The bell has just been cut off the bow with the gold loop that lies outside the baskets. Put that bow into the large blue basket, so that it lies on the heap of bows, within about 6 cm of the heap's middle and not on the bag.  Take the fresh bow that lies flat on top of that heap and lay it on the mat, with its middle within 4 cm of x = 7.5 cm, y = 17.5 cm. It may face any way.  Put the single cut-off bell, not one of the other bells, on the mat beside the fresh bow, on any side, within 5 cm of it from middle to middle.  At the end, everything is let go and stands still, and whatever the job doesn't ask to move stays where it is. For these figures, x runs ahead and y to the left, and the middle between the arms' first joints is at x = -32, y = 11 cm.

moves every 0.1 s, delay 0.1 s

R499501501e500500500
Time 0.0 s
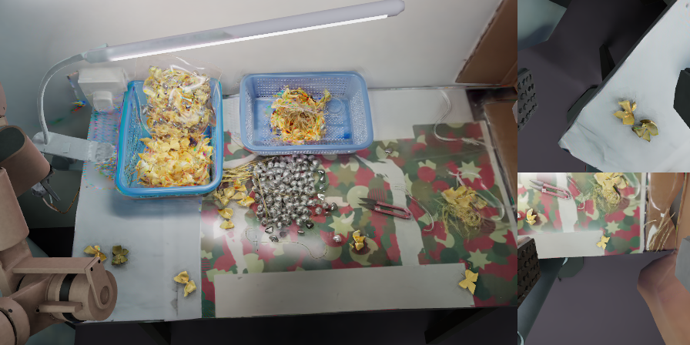C562 R595649350501600498600499499082e630614316 L397713344502600504575495566082e419681299

R497506504501498499500e499501500
R493510508502495498500e499501500
R489516510503492497500e499500500
R486520512504490497500e499500500
R484525513504487496500e499500500
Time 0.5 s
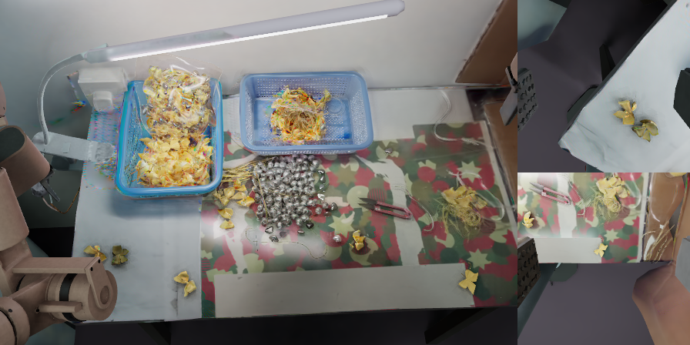C562 R592653353504600502600496508082e630613316 L397713344502600504575495566082e419681299

R482530512504485496500e498499500
R480534510503484496500e498499500
R479539507502483496500e498498500
R479543503502481496500e498497500
R481547499501480496500e499496499
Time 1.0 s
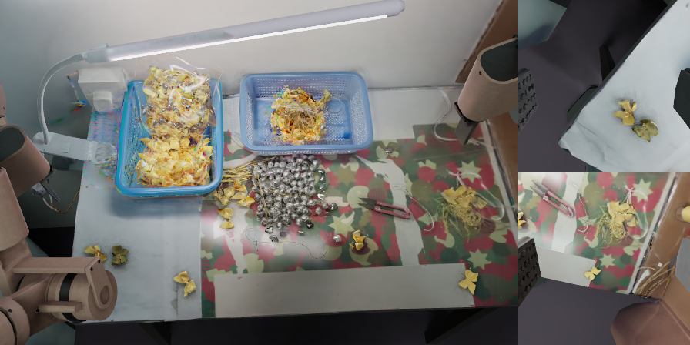C562 R582670358508599510592489537082e630612316 L397713344502600504575495566082e419681299

R484550493499481496500e499495500
R488552488498481496500e499494500
R493554483497481497500e500493499
R498554478496482498500e501492499
R504552474495484498500e500492499
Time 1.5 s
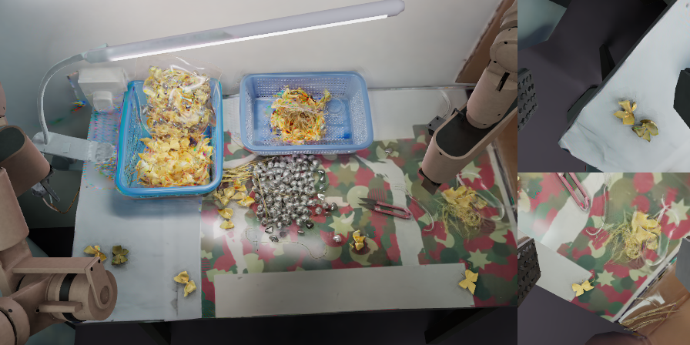C562 R575696351510599510573486567082e630609315 L397713344502600504575495566082e419681299

R509550472494486498500e499491499
R514547470494488498500e499491499
R519542470494490499500e500490499
R522537470494491499500e500490499
R523532473495493499500e499490499
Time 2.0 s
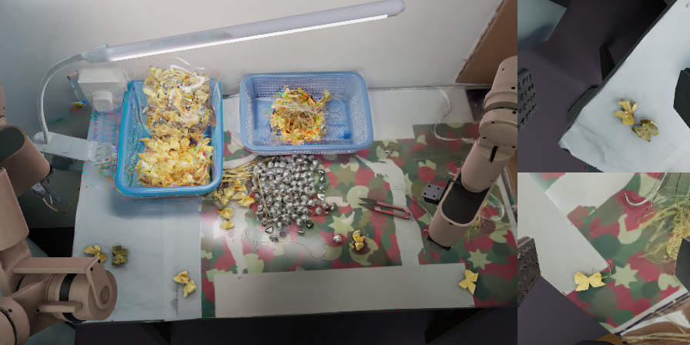C562 R580719335510599501555494583082e630605314 L397713344502600504575495566082e419681299

R523527475496494499500e499491499
R523522478496496499500e499492499
R521518482497497499500e499493499
R518513487498498499500e499494500
R513509491e499495500
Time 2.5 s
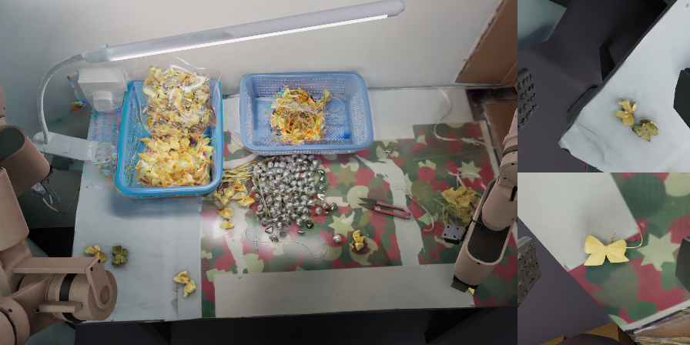C562 R591731323512599494548500588082e629600314 L397713344502600504575495566082e419681299

R508506496499499500500e499497500
R503503500e500499500
R501501502
R500501502
R500501503
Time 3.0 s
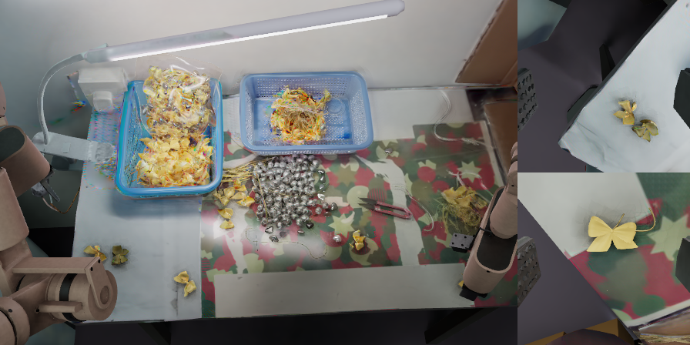C562 R594733320512599492547501588082e629599314 L397713344502600504575495566082e419681299

R500502502
R501502502
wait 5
R500503500500500500495
R500507501501500500495
R500511501501500500493
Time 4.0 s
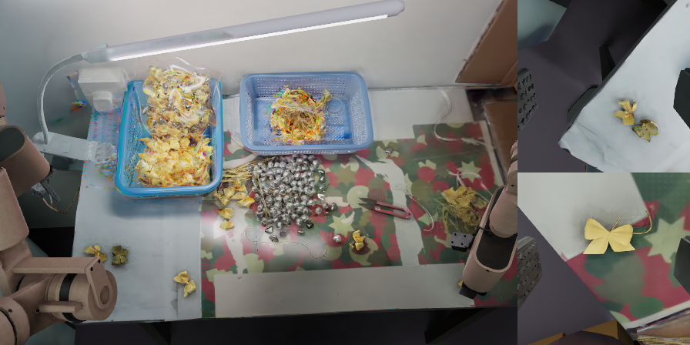C562 R594733321512599493547501588079e629600314 L397713344502600504575495566082e419681299

R500513500500500500493
R500514500500500500493
R500515500500500500493
R500512500500500500493
R500510500500500500493
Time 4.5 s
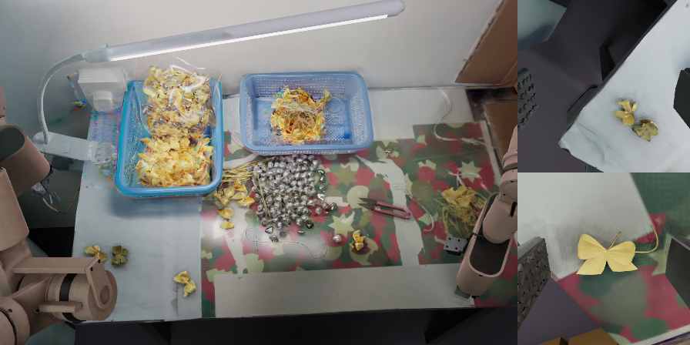C562 R594740322512599494547500588068e628604316 L397713344502600504575495566082e419681299

R500507500500500500493
R500505500500500500494
R500503500500500500493
R500503500500500500493
R500502500500500500493
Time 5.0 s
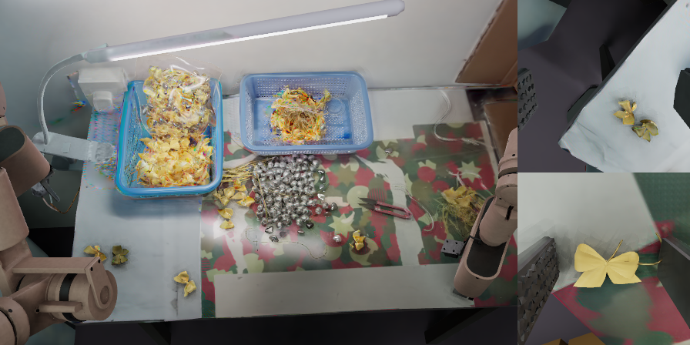C562 R594743322512599494547500588058e627607316 L397713344502600504575495566082e419681299

R500501500500500500493
R500500500500500500493
R500500500500500500493
R501501500500500500493
R500501499500500500493
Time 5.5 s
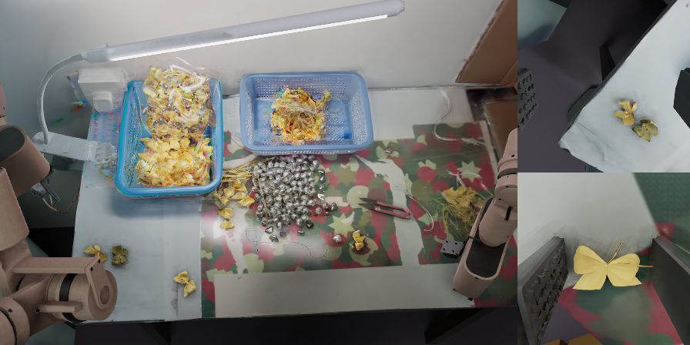C562 R594743322512599494547500588047e627607316 L397713344502600504575495566082e419681299

R500500500500500500493
R500500500500500500493
R500500500500500500493
R500500500500500500493
R501500500500500500493
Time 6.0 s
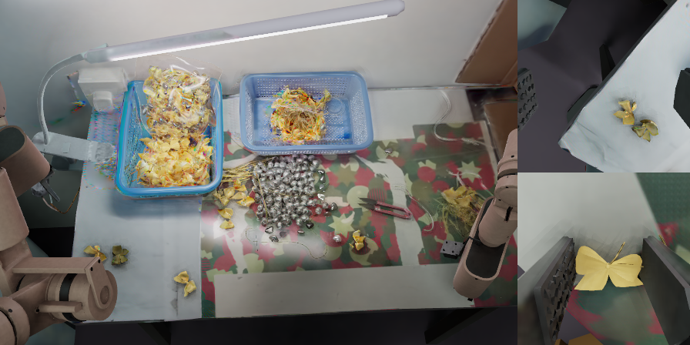C562 R594743322511599494547500588037e627607316 L397713344502600504575495566082e419681299

R500500500500500500493
R500500500500500500493
R500500500500500500493
R500500500500500500495
R498492501500500500506
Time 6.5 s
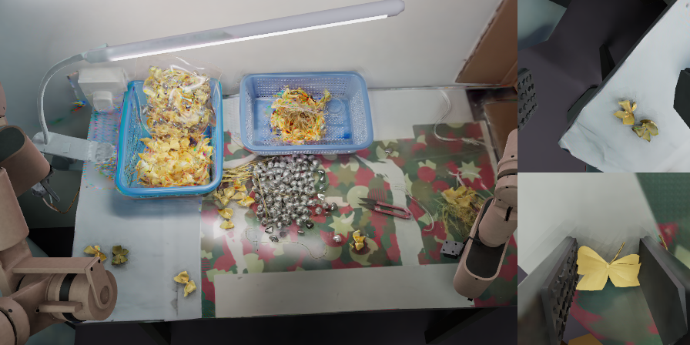C562 R594743322511599494547500588034e627607316 L397713344502600504575495566082e419681299

R496484502
R488473505
R480465508499500500500
R462466515502500505500
R448471520505501509500
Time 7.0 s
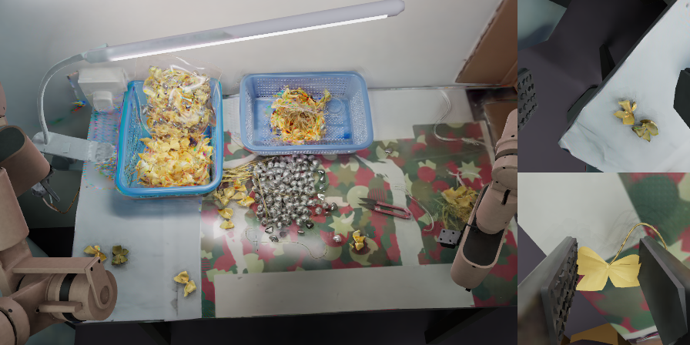C562 R588732324511599493547501588034e625601316 L397713344502600504575495566082e419681299

R442478522506500511500
R440483523506500511500
R439485522506500510500
R438486522506500510500
R438487522506500510500
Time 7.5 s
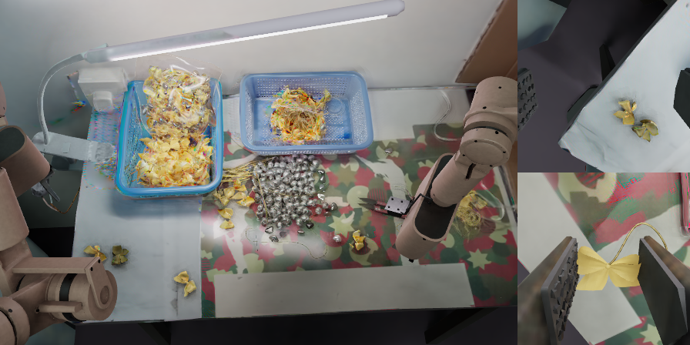C562 R558722335493600504548500588034e617597317 L397713344502600504575495566082e419681299

R438488522506500510500
R438490522506500511500
R437492522507500512500
R437494521507500513500
R437496521507499513500
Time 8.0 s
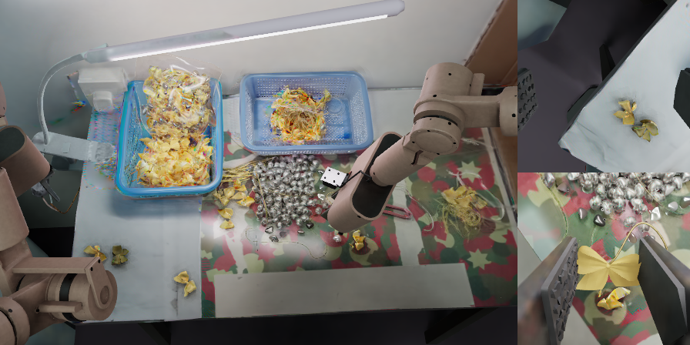C562 R526717348473595516549499587034e605601320 L397713344502600504575495566082e419681299

R438497521507499513500
R438497521507500513500
R437497521507500513500
R437497520507500513500
R437499520507500513500
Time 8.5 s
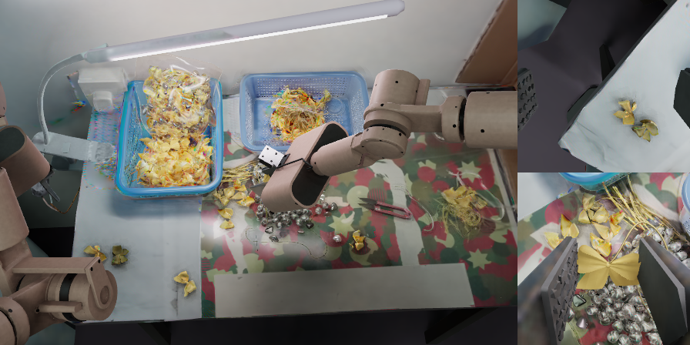C562 R495715360452583528550499587034e593610322 L397713344502600504575495566082e419681299

R437500520506499511500
R437503519505499511500
R436505519505500512500
R448512515504501509500
R458518511502501507500e472553484
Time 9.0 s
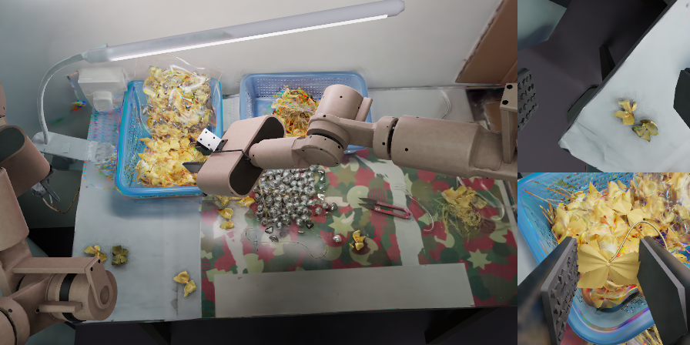C562 R464715372436568537549499587034e576628320 L397713344502600504575495566082e419681299

R471520508501500504500e478549483
R481521505498501503500
R487516503
R490512501
R494508500
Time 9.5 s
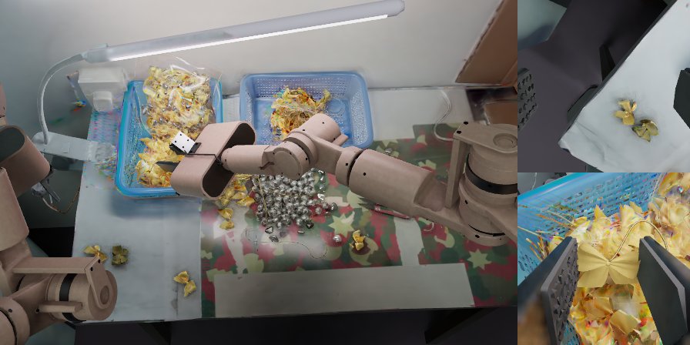C562 R452723377433563538549499587034e565647313 L397713344502600504575495566082e419681299

R497505500
R498502500
hold
hold
hold
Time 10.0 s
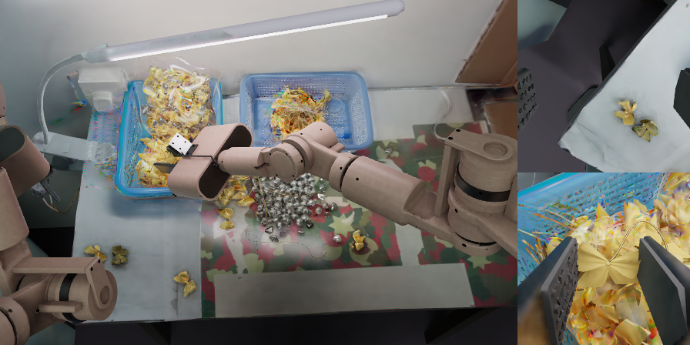C562 R450725377433563538549500587034e563649311 L397713344502600504575495566082e419681299

hold
R500500500500500500516
R500500500500500500516
R504495499501500500507
R507490497
R517481495
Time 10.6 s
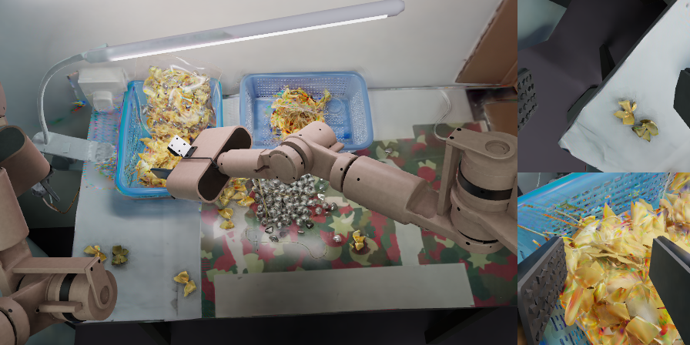C562 R450724375432563537549502587049e565647313 L397713344502600504575495566082e419681299

R525475492
R541479487500497494500e543464520 L508500503501502501500
R552484482498494489500e545466516 L516499507503503502500
R558490482497495488500 L529499512505506503500
R558496480497496489500 L538499515506508504500e515506491
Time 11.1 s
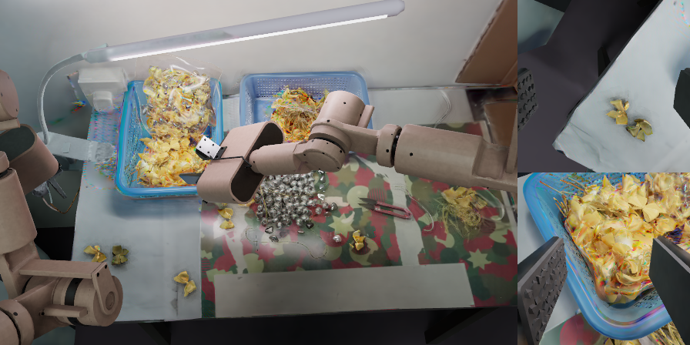C562 R468715367437570532545499589049e583632321 L401713346500600507577495563082e422681298

R559503479496495488495 L548499520507511506475e515507489
R558506479495495487495 L553499523508514507475
R557509479494495485493 L555499526510514507489
R557511479494494483493 L554500528510514507500e503505495
R556512478494494484493 L550502532507512506500
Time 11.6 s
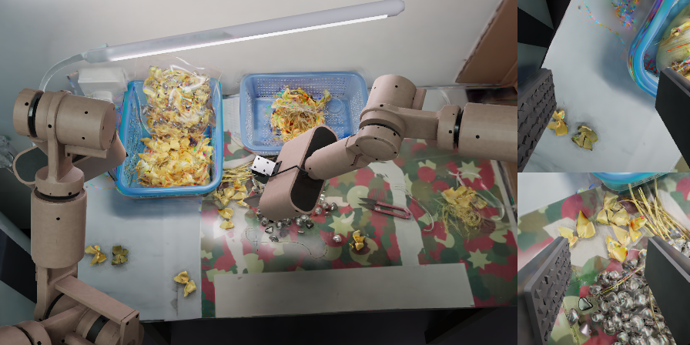C562 R497719355454586520535498594042e598620323 L426712358492597524588496546059e430683294

R556513478495494485500 L546502536505509505500
R553515480494494483500 L539503543505507504500e496484519
R550517481493493481500 L533506549506508504500e492481522
R540519485495495488500 L521513542504506503500
R533521489498498494500 L513519532502502502500
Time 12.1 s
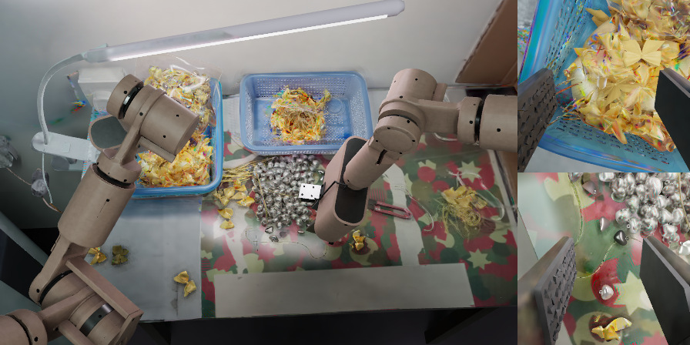C562 R524726344479598506523499597037e602616323 L446715379489593535595499532058e428678300

R525519493499499497500 L507519521
R518517496499499497500 L504517514e483493512
R511512498 L502512508e479494513
R507508499499499499500 L497508506
R503504500 L499504503
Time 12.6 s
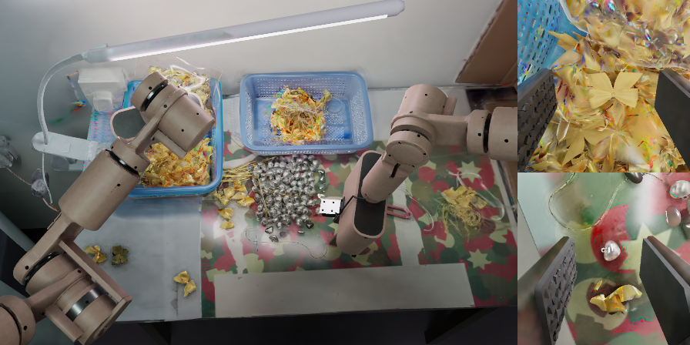C562 R534734341485599503521500598037e605618323 L450723388488593536595500532058e424674305

hold
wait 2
L501502499
L503505498500499500500
L504509498499498500500
L504511498e489496506
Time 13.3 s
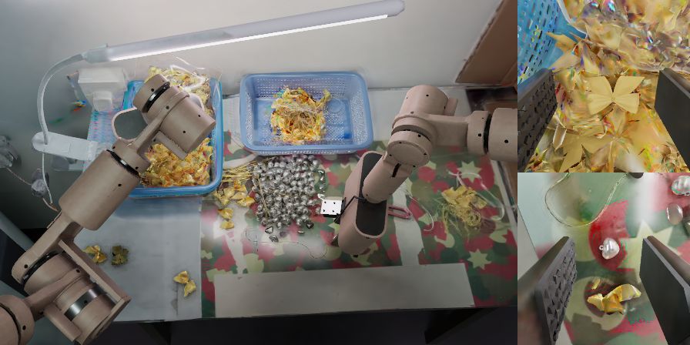C562 R535735341485599503520500598037e605619323 L450725388488593535595500533058e423674305

L503510499e484496508
L498508500
L499506500
L500505500
L500503500500499500495e488495506
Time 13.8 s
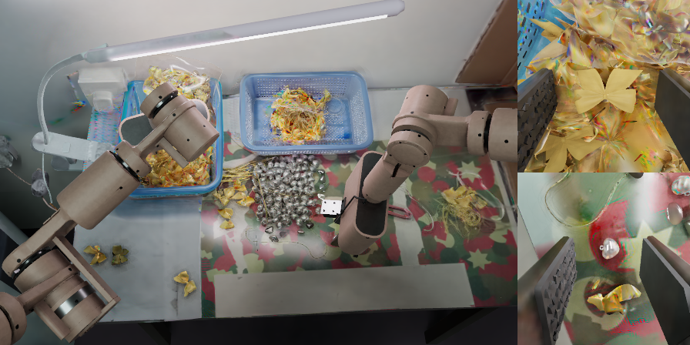C562 R535735341485599503520500598037e605619323 L451729388488593535594500533058e420673307

L500502500500499500495e486494508
L497501501500501501493
L498501500500500500493
L500500500500500500493
L500500500500500500493e491495505
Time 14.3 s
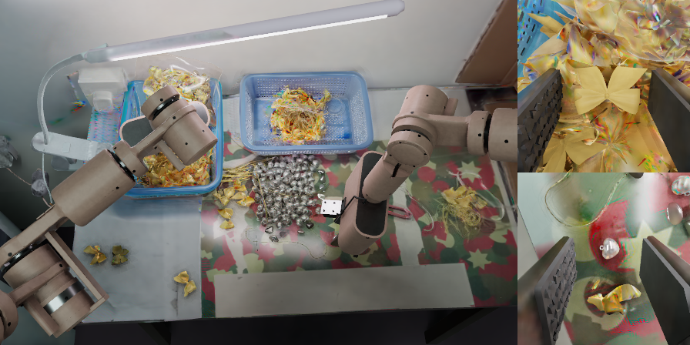C562 R535735341485599503520500598037e605619323 L451731387487593535594500534048e417671309

L500500500500500500493e489494507
L498500501500500501493
L499500500500500500493
L501500499500500500493
L500501500500500500493
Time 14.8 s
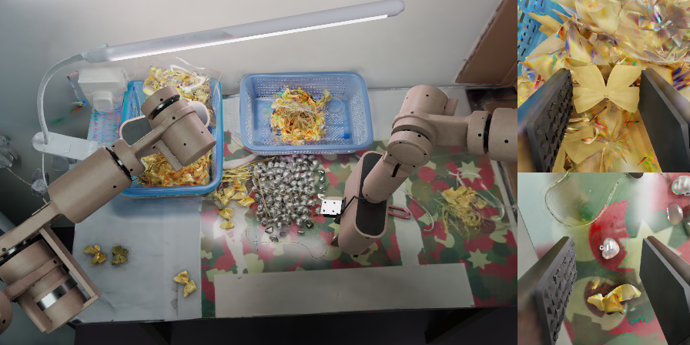C562 R535735341485599503520500598037e605619323 L451731388487593535594500534037e415670310

L500501500500500500493
L500500500500500500493
L500500500500500500493
L500500500500500500495
L501493498500500500506
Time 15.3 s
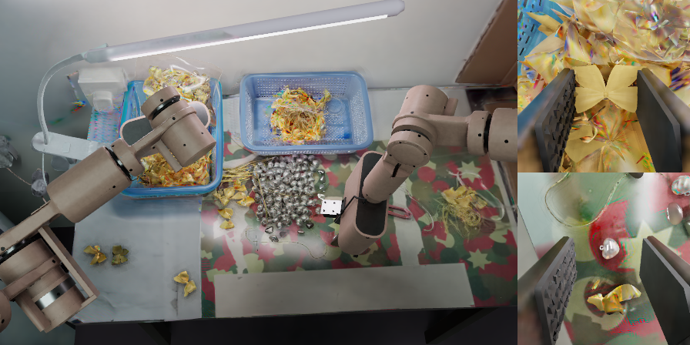C562 R535735341485599503520500598037e605619323 L451731388487593535594500534033e415670310

L502485496
L507475488500502500500
L512468481500503500500
L521475467500511499500
L528484456501518499500e494515491
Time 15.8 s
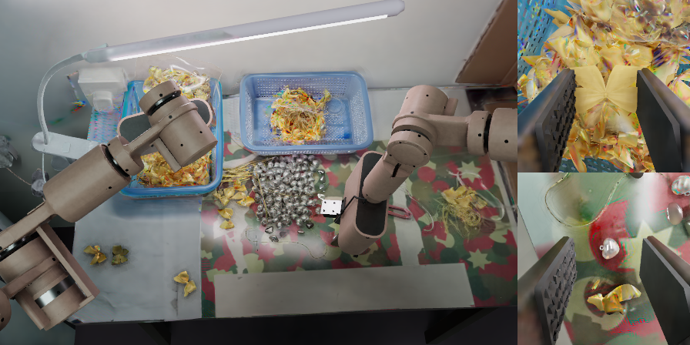C562 R535735341485599503520500598037e605619323 L455720381489593535596500530033e415670310

L531495448500519500500
L531500446500518500500
L532507445500519500500
L532511445500520500500e511528473
L529523449499517500500e512533467
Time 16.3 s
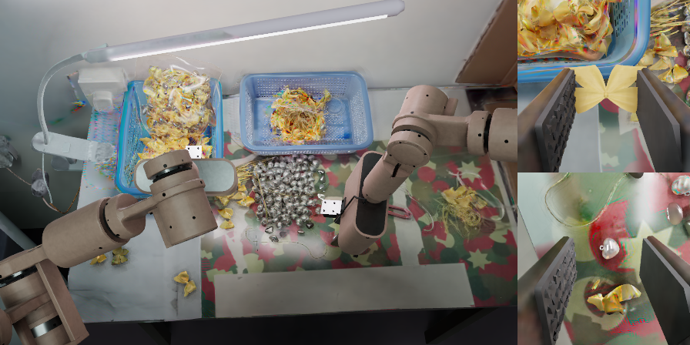C562 R535735341485599503520500598037e605619323 L470718356501593538600500496033e415679303

L529533451499514499500
L521537463500511500500
L513537475500509500500e501526466
L507532486499504500500e505524466
L504528490
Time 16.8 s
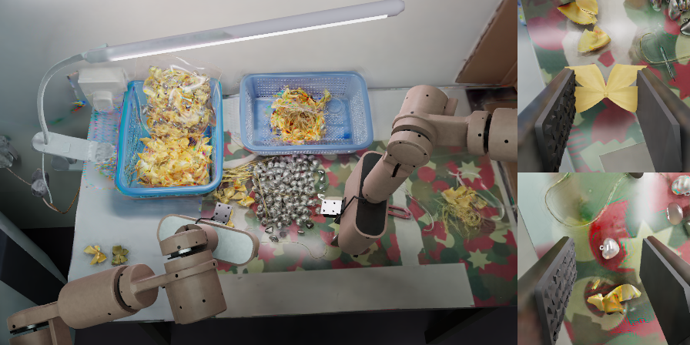C562 R535735341485599503520500598037e605619323 L481734338509593537597500474033e417693288

L502519495
L501514497e506511480
L501508499e510510479
L501506498
L501503498
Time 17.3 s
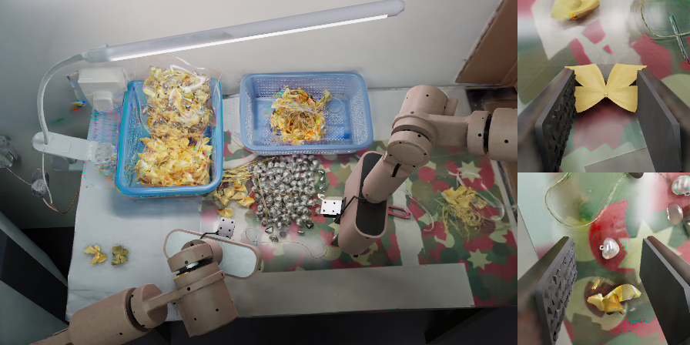C562 R535735341485599503520500598037e605619323 L482742336510593536597500474033e419698279

hold
hold
hold
R500503500 L499500501501500500518
R500507500 L500500500500500500518
R499511500 L500493500499500500508
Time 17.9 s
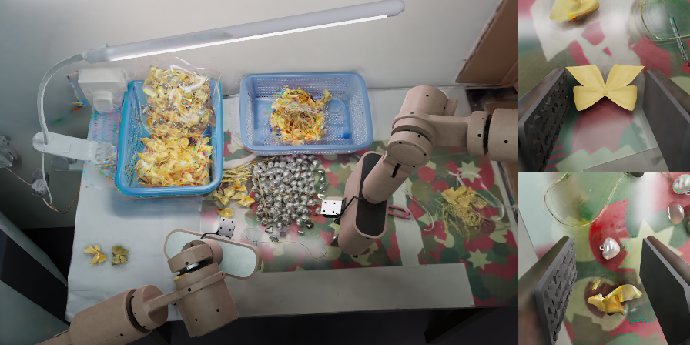C562 R535736341485599503521500598037e605620323 L482742336510593536597500475047e420698278

R499514500500500499500 L499486501499499500500e514498497
R499512500 L495475502497499501500e518494501
R499510500 L491468501495498500500
R500507500 L478467504491495501500
R500505500 L464471505487494502500
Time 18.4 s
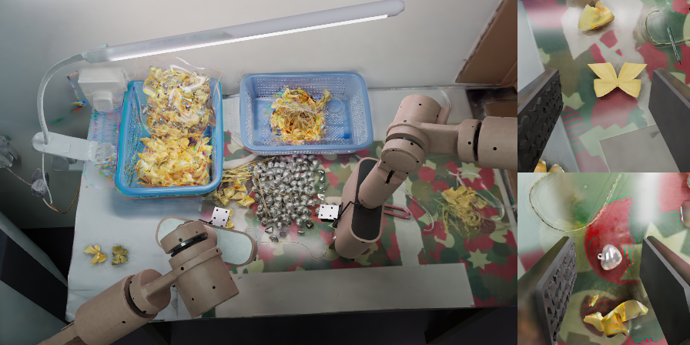C562 R535741342486599503521500598037e604623323 L478732336507595530597500477051e425695281

R499504500500500500495 L456475507486493502500
R499503500500500500495 L451479508487493502500e480480534
R500501500500500500493 L457483507489494502500e474481532
R500501500500500500493 L461485507491496502500
R500501500500500500493 L472489505493497502500
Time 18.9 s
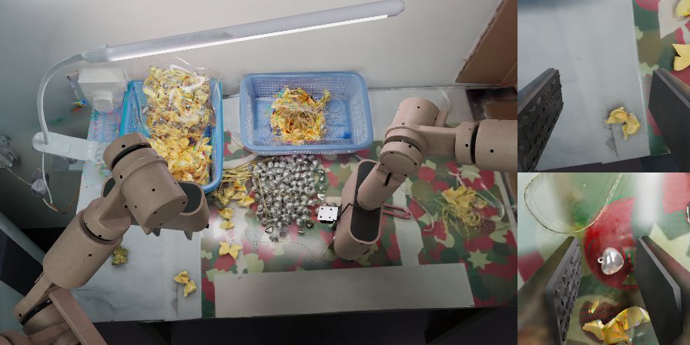C562 R534743342486599503521500598030e603624323 L457721338502600508599499488051e420686294

R500501500500500500493 L479492504495497501500
R500500500500500500493 L487495502497498501500e480491514
R500500500500500500493 L491497501e477491513
R500500500500500500493 L493499502
R500500500500500500493 L497500501
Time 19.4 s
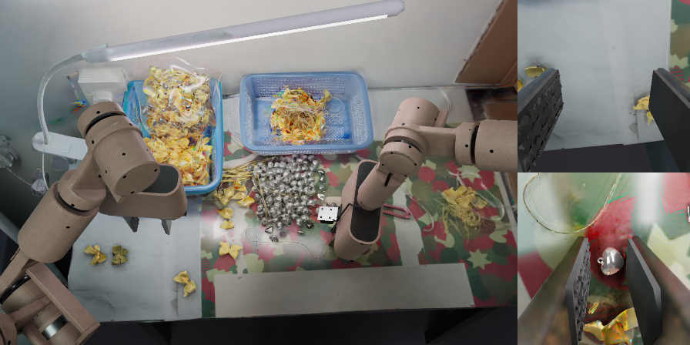C562 R535743342486599503521500598019e603625323 L448719339500600500600500492051e414682301

R500500500500500500493
R500500500500500500494
R500500500500500500495
R500500500500500500495
R500500500500500500495
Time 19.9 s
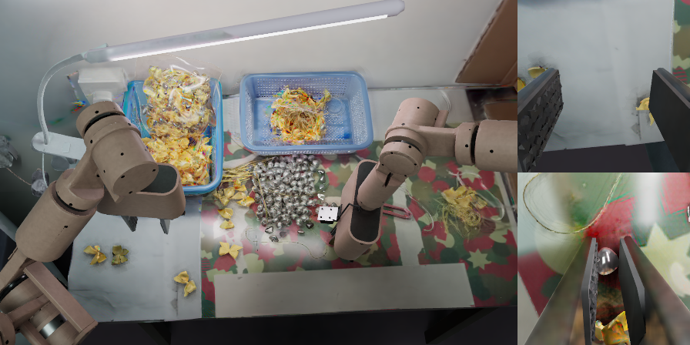C562 R535743342486599503521500598012e603624323 L448718339500600500600500491051e413682301

R499494500500500500495
R499488500500500500506
R492478499
R485470498
R469475496500498500500
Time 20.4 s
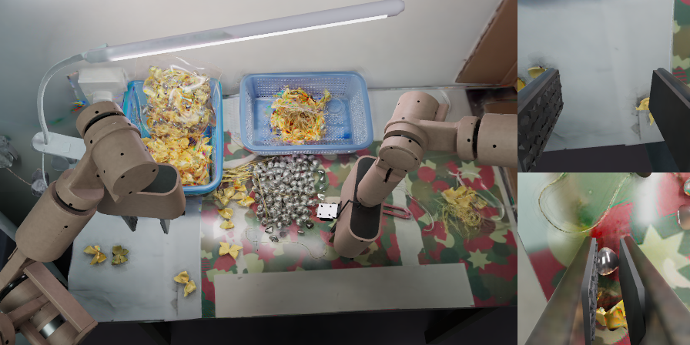C562 R533737341486599503521500598012e601621323 L448718339500600500600500491051e413682301

R456484493500495500500
R448493490500494500500
R447498490500495500500
R446501489500495500500
R446503488499494500500
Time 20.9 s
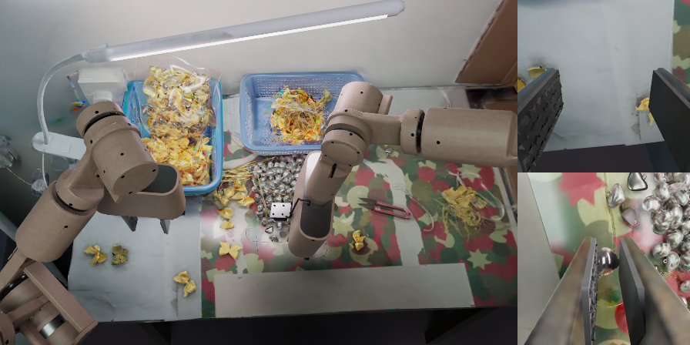C562 R511731338487599502514500599012e584621322 L448718339500600500600500491051e413682301

R457511490499496500500
R468518492
R480520493e484527492
R489520496e492527494
R495516497
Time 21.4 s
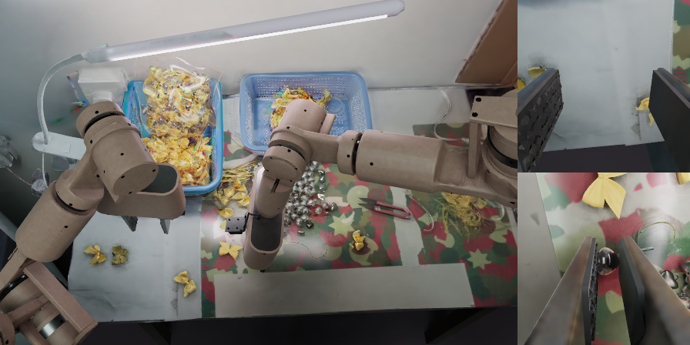C562 R494738335486599501509500600012e568630318 L448718339500600500600500491051e413682301

R498512498
R498507499
R499505499
R500502499e503508500
Re503507500
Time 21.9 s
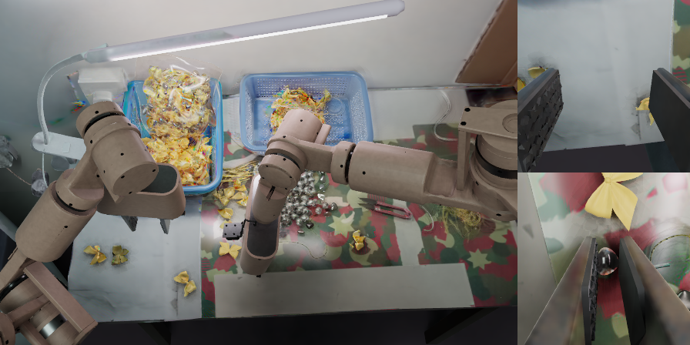C562 R492742335486599501509501600012e566635317 L448718339500600500600500491051e413682301

hold
hold
hold
hold
R500500500500499500514
R500500501500499500513
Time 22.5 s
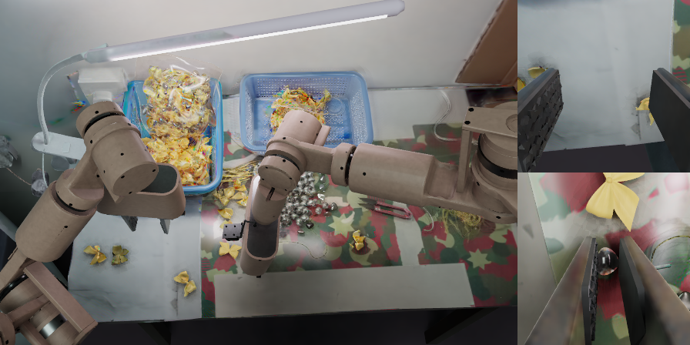C562 R492742334486599501509501600015e567636317 L448718339500600500600500491051e413682301

R500493500500500500505
R501486500
R507474502e514490506
R512466504e520485508
R526464508
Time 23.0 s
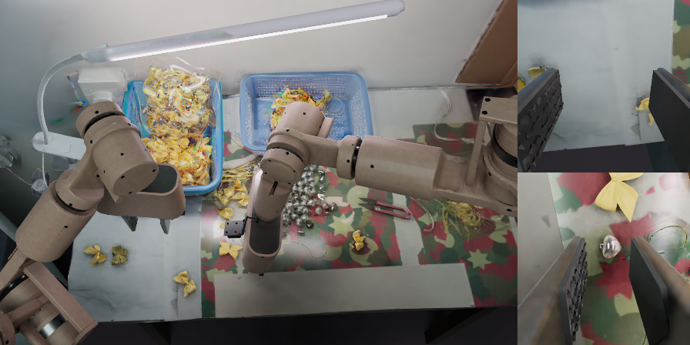C562 R494735334486599500508501600024e571633318 L448718339500600500600500491051e413682301

R539465512
R540472513
R535477512
R525484508
R518489506
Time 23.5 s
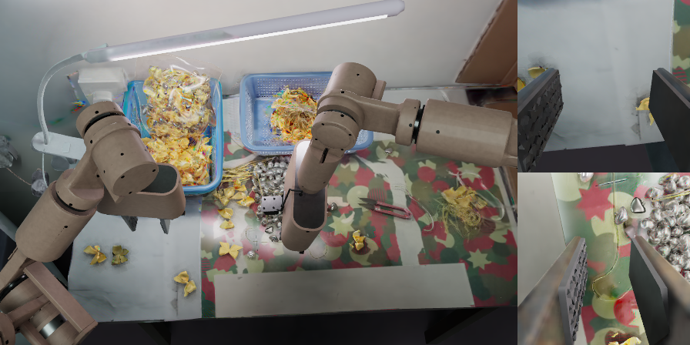C562 R510721338486599500508501600024e587624322 L448718339500600500600500491051e413682301

R509494503
R502498501
hold
hold
hold
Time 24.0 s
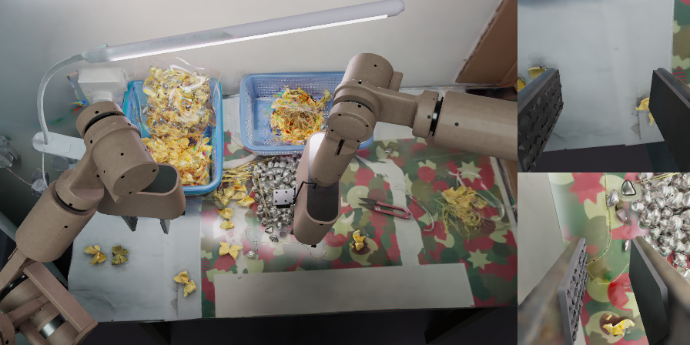C562 R514719339487599501509501600024e591622323 L448718339500600500600500491051e413682301

hold
hold
hold
hold
hold
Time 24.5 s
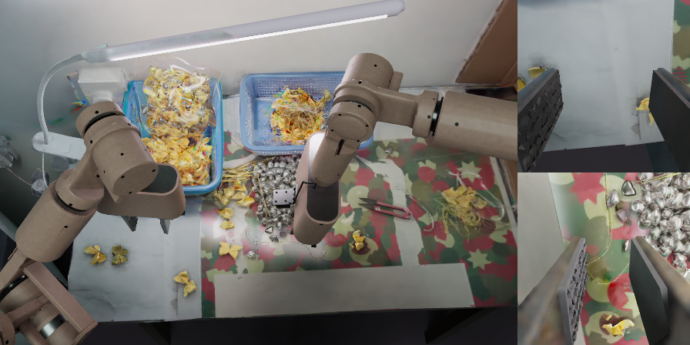C562 R514719339486599501509501600024e591622323 L448718339500600500600500491051e413682301

hold
hold
hold
hold
hold
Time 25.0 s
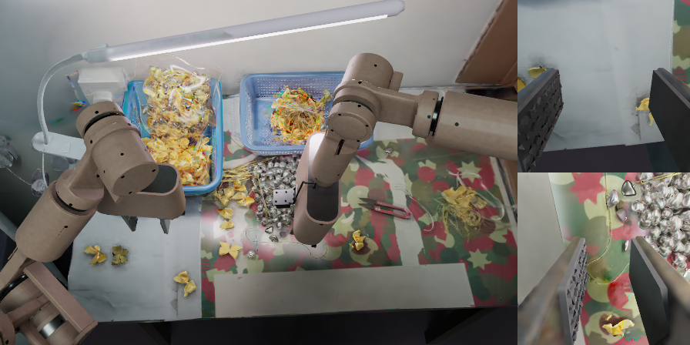C562 R514719339486599501509501600024e591622323 L448718339500600500600500491051e413682301

done
